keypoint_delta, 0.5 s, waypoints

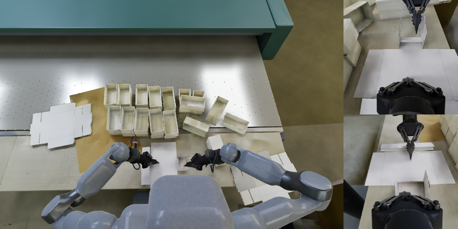R 98 1204 310, -66 75 -3, -4 0 100, 0. L -57 1233 334, 67 74 4, 5 1 -100, 0. Camera 1242, 2 88 47, 100 -2 0

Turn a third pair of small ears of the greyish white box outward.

R505511434498499501498499501 L499502499499502500499502500
